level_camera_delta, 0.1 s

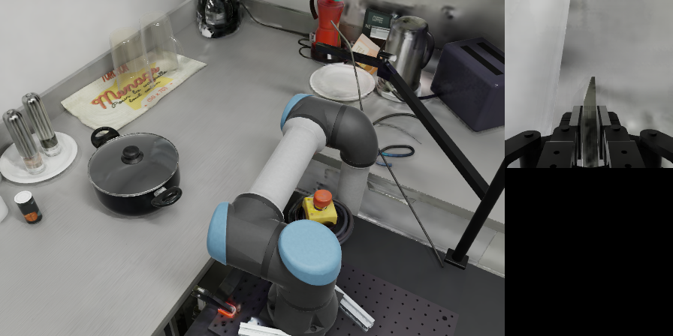R 408 1245 917, 100 2 -2, -2 100 -3, 10. Camera 981, 0 71 71, 100 0 0

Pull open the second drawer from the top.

R480499465482501510490
